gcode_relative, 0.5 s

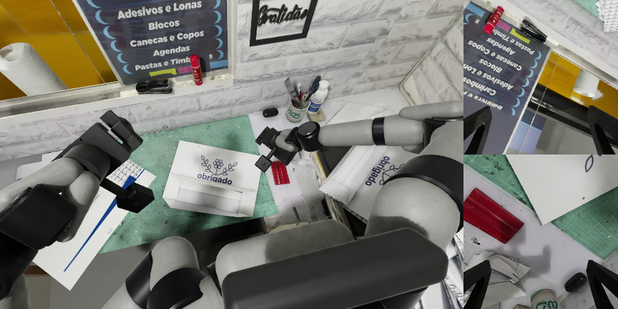R 373 -154 154, 20 7 -98, 76 61 20, 89. L 282 244 569, 77 -3 -64, -29 87 -39, 89. Camera 23 81 953, 42 -10 -90, -24 -97 0

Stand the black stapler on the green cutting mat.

T1 G91 G1 X-24.8 Y-18.3 Z-60.9 A-3.7 B5.4 C29.2 S89.3
